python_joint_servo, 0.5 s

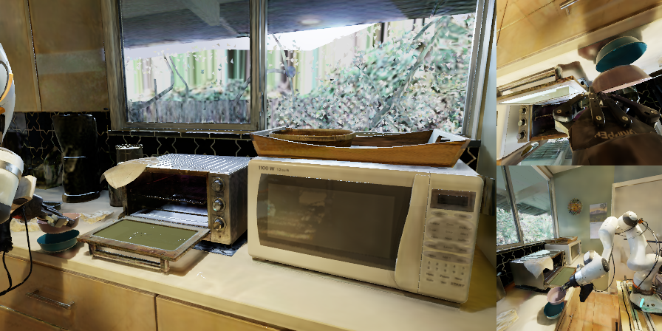R joints -55 27 92 -139 -111 130 131, 526 286 105, 78 -1 -62, 16 97 19, 6. Camera 27 -604 434, 86 47 -18, 48 -88 -1
arm.servo_j([-0.955, 0.477, 1.610, -2.433, -1.937, 2.265, 2.281])
arm.gripper.move(0.006)

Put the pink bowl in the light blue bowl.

arm.servo_j([-0.882, 0.491, 1.567, -2.394, -1.990, 2.288, 2.309])
arm.gripper.move(0.000)
